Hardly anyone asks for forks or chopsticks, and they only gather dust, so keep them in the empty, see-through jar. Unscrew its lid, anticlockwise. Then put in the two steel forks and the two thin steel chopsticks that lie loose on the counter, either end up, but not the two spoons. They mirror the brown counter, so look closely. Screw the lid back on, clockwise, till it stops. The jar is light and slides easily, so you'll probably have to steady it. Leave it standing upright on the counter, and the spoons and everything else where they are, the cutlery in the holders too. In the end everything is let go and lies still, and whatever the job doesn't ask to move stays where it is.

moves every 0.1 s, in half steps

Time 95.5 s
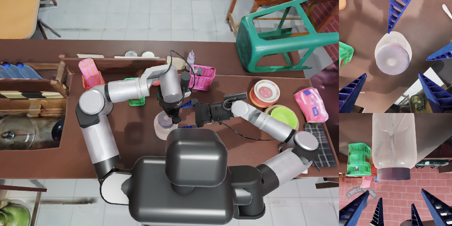C568 R516736338414550503497500400103e627692292 L503728340500600500555500417102e444660323

hold
hold
hold
hold
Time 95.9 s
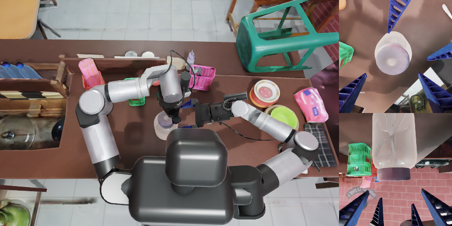C568 R517736338414550503497500400103e627692292 L503728340500600500555500417102e444660323

hold
hold
hold
hold
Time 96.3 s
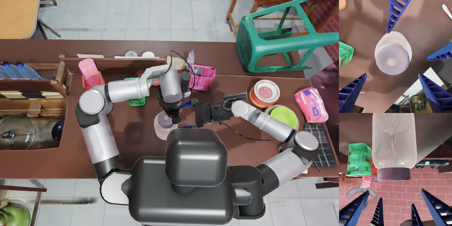C568 R517736338414550503497500400103e627692292 L503728340500600500555500417102e444660323

done
